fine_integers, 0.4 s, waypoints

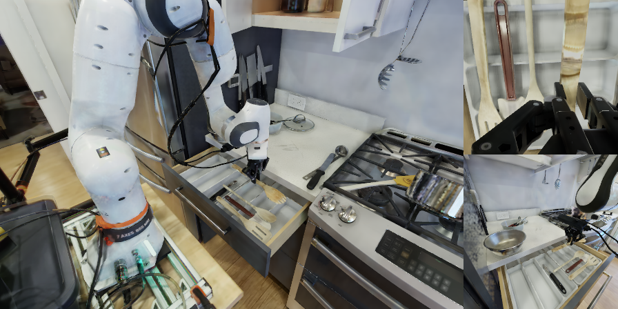R 479 -17 10, 3 2 -100, 100 2 3, 19. Camera -41 -505 637, 52 63 -58, 76 -64 -2
47868,-1709,1036,21872,22416,597,1896

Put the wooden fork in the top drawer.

47278,-1763,-4732,21536,22785,556,3
